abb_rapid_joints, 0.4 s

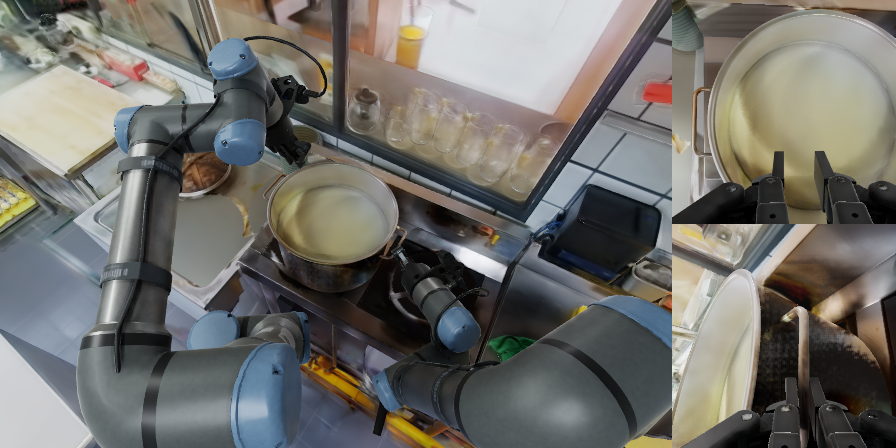R joints -30 -107 -143 45 79 69, 425 71 196, 60 68 -42, 6 -56 -83, 9. L joints -54 -62 -106 -88 76 31, 393 347 405, 33 -7 -94, 2 -100 9, 22. Camera -88 -62 1006, 50 31 -81, 53 -85 0
T_ROB_R: MoveAbsJ [-30.1,-106.6,-142.9,44.6,79.4,69.4], vmax, fine, tool0;
T_ROB_R: g_MoveTo 9.4;
T_ROB_L: MoveAbsJ [-54.1,-62.4,-105.8,-88.5,75.7,31.5], vmax, fine, tool0;
T_ROB_L: g_MoveTo 22.3;

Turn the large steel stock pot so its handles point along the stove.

T_ROB_R: g_MoveTo 0.0;
T_ROB_L: MoveAbsJ [-76.9,-83.7,-92.2,-96.0,86.3,7.4], vmax, fine, tool0;
T_ROB_L: g_MoveTo 21.8;
